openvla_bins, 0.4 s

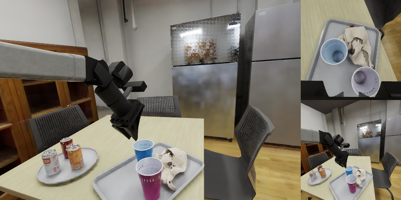R -63 124 495, 44 67 59, 79 2 -61, 28. Camera 452, -8 -97 -23

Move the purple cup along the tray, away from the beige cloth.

128 129 128 128 128 128 97
